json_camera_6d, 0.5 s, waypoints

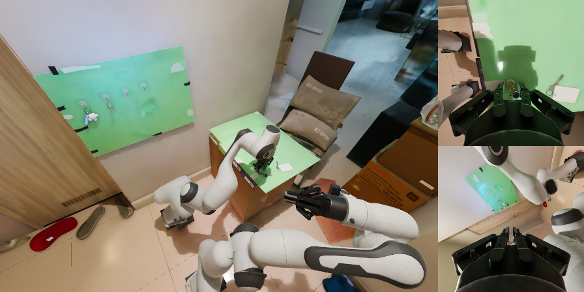R 242 172 603, -95 -19 26, -9 94 33, 11. L 255 142 1082, 0 68 73, 89 -33 30, 34. Camera 1512, 0 -69 -72
{"right": {"position": [0.242, 0.172, 0.603], "rotation": [0.304, -0.293, 0.907, -0.093, 0.938, 0.334], "gripper": 0.011}, "left": {"position": [0.255, 0.142, 1.082], "rotation": [-0.447, -0.654, 0.611, 0.895, -0.327, 0.305], "gripper": 0.034}}

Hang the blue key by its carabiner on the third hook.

{"right": {"position": [0.242, 0.173, 0.603], "rotation": [0.307, -0.293, 0.906, -0.088, 0.939, 0.334], "gripper": 0.011}, "left": {"position": [0.255, 0.155, 1.092], "rotation": [-0.472, -0.638, 0.608, 0.882, -0.345, 0.322], "gripper": 0.034}}
